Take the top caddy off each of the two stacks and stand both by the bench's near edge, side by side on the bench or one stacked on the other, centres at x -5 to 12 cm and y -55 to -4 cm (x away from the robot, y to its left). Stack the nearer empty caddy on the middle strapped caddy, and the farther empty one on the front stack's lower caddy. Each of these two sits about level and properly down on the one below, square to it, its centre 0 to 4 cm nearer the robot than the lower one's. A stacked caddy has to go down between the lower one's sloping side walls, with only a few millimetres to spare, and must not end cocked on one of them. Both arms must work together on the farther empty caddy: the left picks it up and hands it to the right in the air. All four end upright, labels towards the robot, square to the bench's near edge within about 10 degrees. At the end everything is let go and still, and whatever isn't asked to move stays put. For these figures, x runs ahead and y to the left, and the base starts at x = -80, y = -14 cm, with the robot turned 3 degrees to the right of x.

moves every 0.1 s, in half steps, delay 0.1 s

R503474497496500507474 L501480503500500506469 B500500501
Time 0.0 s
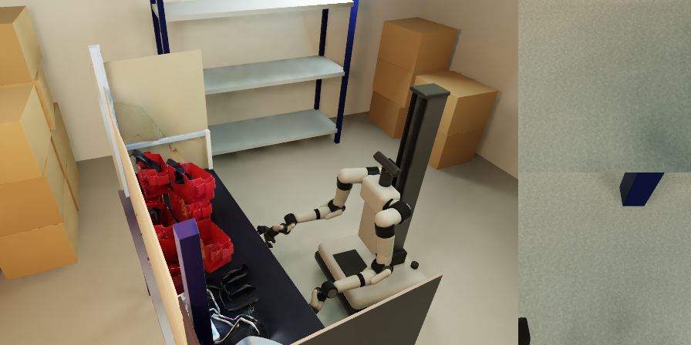C534 R498909661425565492470477593089e615858684 L544913521436567463471524593089e651858569

R505450497492500512474 L499462510501502511469
R511420493487498521487 L503440511501502515482
R515406499484498524500 L505432512501502517500
R518396495481496526500 L505424516502502520500
R516392495481496527500 L507422519503502522500e533516523
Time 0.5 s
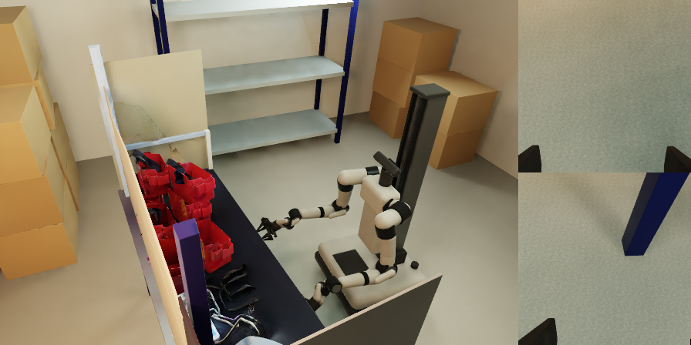C534 R500890658415551484471482594063e622860687 L543898523427557463470521593058e657860569

R517390493481496527500e542514494 L507418517503504522500e530514524
R518392491481496527500e537514489 L507420517502504521500
R518392491481498527500 L504418520502504521500
R516390488481498527500 L503416518503502522500
R516388490481498527500 L503414518503502524500
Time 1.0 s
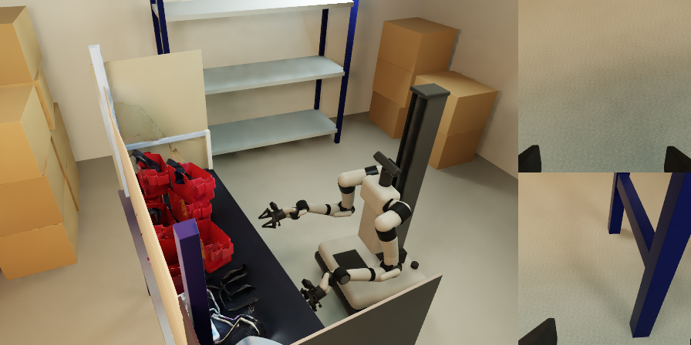C534 R503861655406524474471489595063e630863687 L544875525416541465468515594058e663862573

R515388492481496526500 L503412518503504524500
R514390494483496522500 L503414518503504524500
R514390496485498520500 L501410515503504524500
R511392497487498515500 L501410517503504522500
R511390499489498513500e470492501 L501412515502504521500
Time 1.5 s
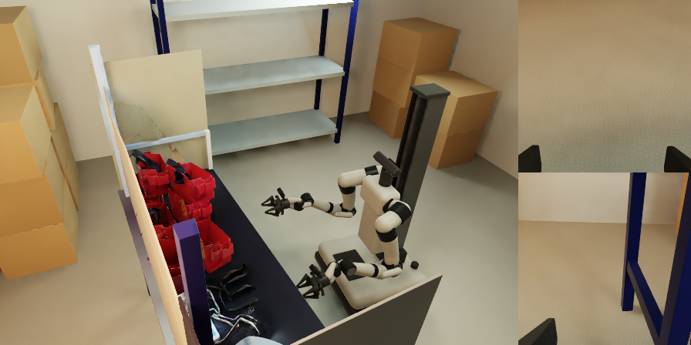C534 R507833653405501470470496595063e630863687 L545851528408523467468508594058e665863575

R511390499493500510500e451472554 L501412515502504520500
R512394502496502507500 L500412513503502518500
R510396501 L498408514501502515500e487474489
R506396502506498506500e458392594 L496408511502502513500e493456489
R506432500503498503500 L499442504
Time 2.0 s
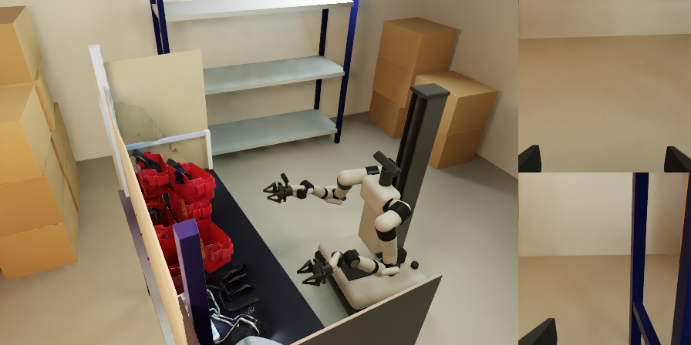C534 R510809652405493469469500595063e619851704 L546831531405509469469502595058e662861575

R503428505501498503500 L499430504500500506500
R505454504501500498500 L501458503
R507470504501504498500 L501480503
R505450506500502500500 L501468504502500501500
R508458502499502496500 L500472506
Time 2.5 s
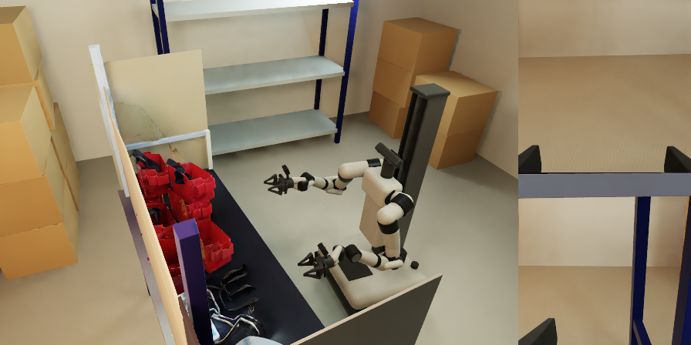C534 R510797652406492468468500595063e619836708 L546820531405505469469502595058e664850576

R503428505499498502500 L498442506
R505446506499502502500 L498464506
R509468505501506498500 L499480504
R505456504501500498500 L498466506502502501500
R505456504501500498500 L500472506
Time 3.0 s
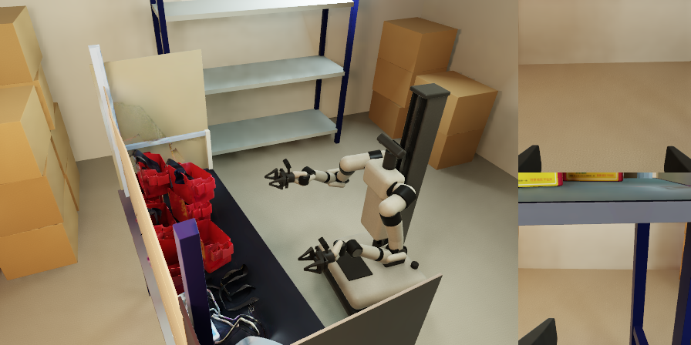C534 R511788652406492468468500595063e621824710 L546812531405503468468502595058e666838577

R507462504500504500500 L498476508
R505446504500502500500 L498466508e509436497
R509456505499504496500 L500476506e513436498
R503428505499500502500 L498442506
R505446504 L498460506
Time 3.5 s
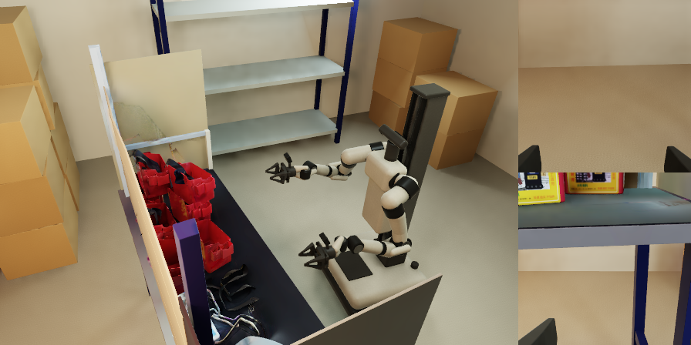C534 R512779653406492467467500595063e623812711 L546804532405502469469502595058e669826577

R510468503501504496500 L498480506
R506452506501502498500 L498466506
R510456503501504496500 L501474504
R503430505499500502500 L498442506
R505448504500502500500 L498460506
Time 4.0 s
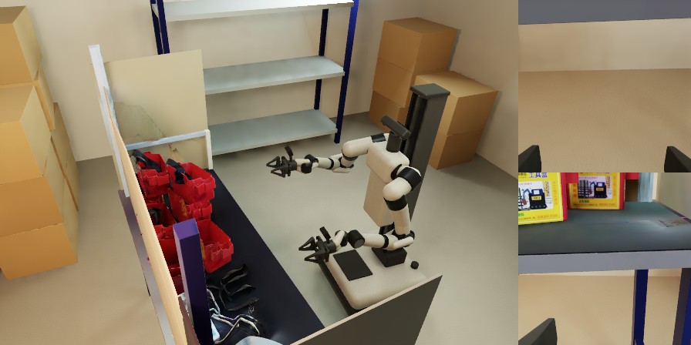C534 R513769653406492467467500594063e625799712 L546796532405502470470501595058e670814578

R510468503501506496500 L501480504
R507452504501502498500 L501468504
R509454505499504496500 L501472504
R502428507499500502500 L498442508
R507446504500502500500 L498460508
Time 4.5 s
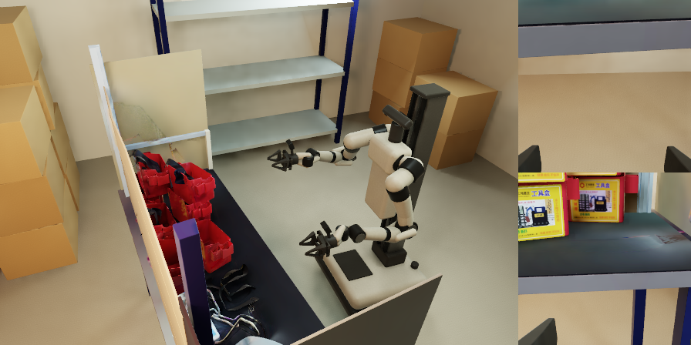C534 R515760653406493467467500594063e627787713 L546789532405503469469501595058e671802579

R509468505501506496500 L498476506
R507452504501502498500 L498466506
R509454505499504496500 L500472506
R503430505499500502500 L497444510
R507448504501502498500 L498462508
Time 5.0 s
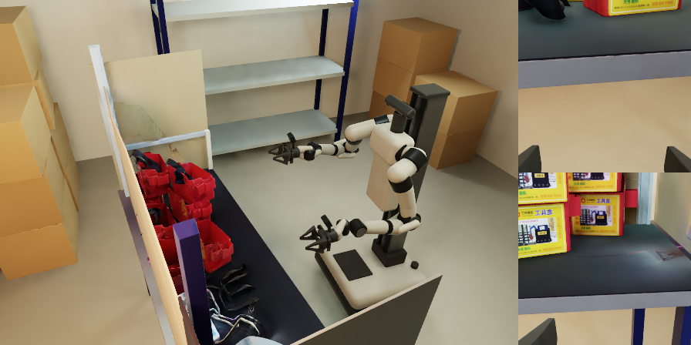C534 R516750653406493467467500594063e629775713 L546781533405503469469502595058e671789580

R510468503501504496500 L498478506
R506450506501502498500 L498466508
R509454505499504496500 L499470510
R502430507499500504500 L497440510
R507448504500502500500 L498460508
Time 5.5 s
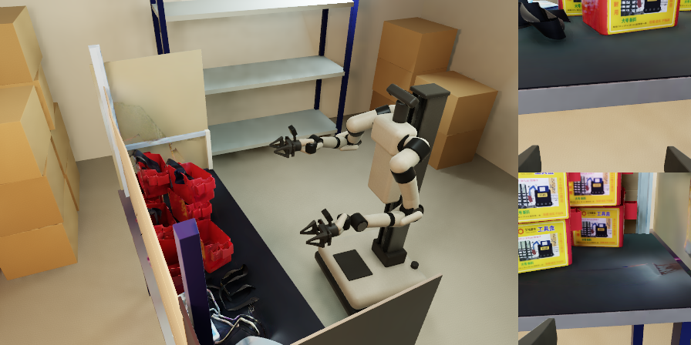C534 R517740653406493468468500595063e631763714 L546773533405503469469502595058e672777580

R508468502501504496500 L498476506
R505452504501500498500 L498464508
R507454504499502496500 L498468508
R503434505499500502500 L494442511
R507450504500502500500 L497462510
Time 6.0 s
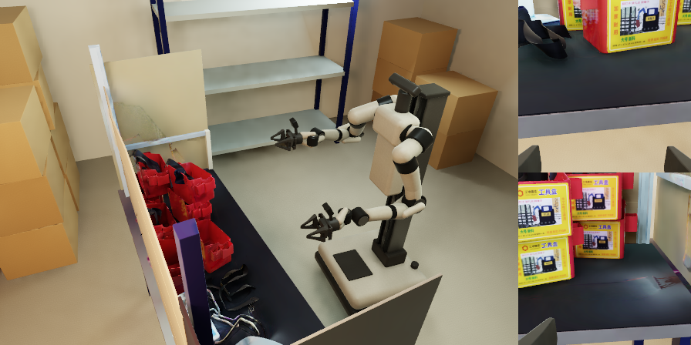C534 R518730654406494467467500594063e632751714 L546766533405503469469502595058e672765581

R508470502501504496500 L498474508
R505452506501502498500 L498462508
R507454504501504498500 L497464510
R503436505499500502500 L495440509
R507450504501502498500 L496462507
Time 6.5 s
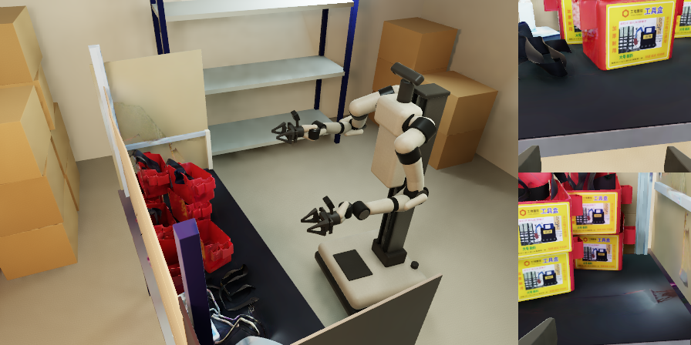C534 R519721654406494468468499595063e634739715 L546758534405503469469502595058e672754581

R508468502501504496500 L496474507
R505452506500500500500 L495462509
R509456505499502496500 L495462509
R503434503499500502500e500428513 L495440509
R508450502501502498500 L497460510
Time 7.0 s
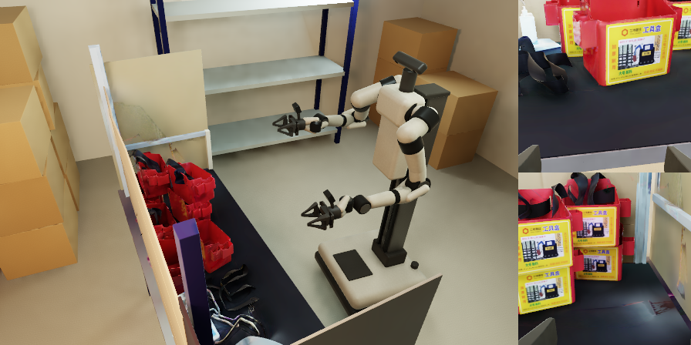C534 R520711654405494468468499595063e635728715 L546750534405503469469502595058e671742582

R508470502501504496500 L497472510
R503452503501500498500 L496472505506498494500
R505456504499502496500 L494474505506498494500
R501436503500500500500 L492452504506494494500
R508446502501502496500 L495466503504496495500
